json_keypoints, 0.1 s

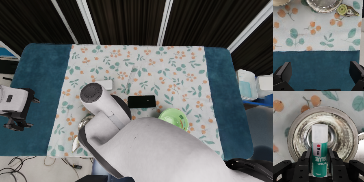R 401 134 92, 0 0 -100, -73 68 0, 22. L 365 405 253, 0 -2 -100, -100 0 0, 85. Camera 251 -2 828, 36 1 -93, 4 -100 1
{"right": {"points": [400.7, 134.3, 212.4, 416.2, 119.3, 92.5, 385.2, 148.1, 92.3]}, "left": {"points": [365.6, 407.6, 372.6, 312.8, 405.3, 252.7, 417.8, 405.6, 252.4]}}

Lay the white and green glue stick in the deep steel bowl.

{"right": {"points": [393.9, 131.7, 209.5, 401.4, 124.6, 89.5, 386.7, 138.1, 89.4]}, "left": {"points": [365.6, 407.5, 372.6, 312.8, 405.3, 252.7, 417.8, 405.6, 252.4]}}
